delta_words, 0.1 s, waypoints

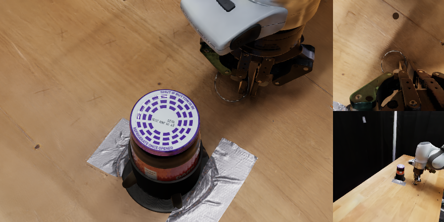R 100 559 322, 1 100 0, 98 -1 -21, 10. Camera 572, 0 89 45, 100 0 0

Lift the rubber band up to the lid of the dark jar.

R right 3 down 6 away 1 cw 1 close 10
